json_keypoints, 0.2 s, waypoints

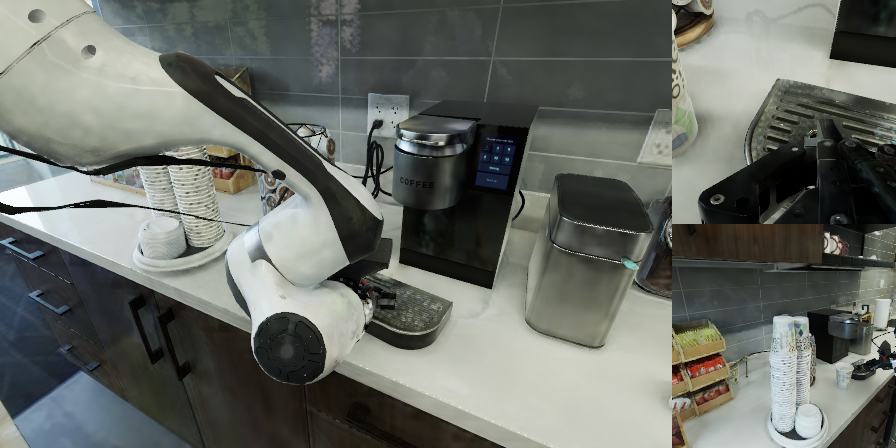R 610 -286 57, 85 27 -46, 31 -95 1, 0. Camera 167 -546 460, 71 52 -47, 58 -81 -2
{"arm": {"points": [508.9, -318.7, 112.6, 607.2, -276.8, 57.1, 613.4, -295.9, 57.3]}}

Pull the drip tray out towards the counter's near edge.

{"arm": {"points": [491.8, -322.9, 156.7, 582.7, -260.8, 100.3, 601.7, -317.7, 100.1]}}
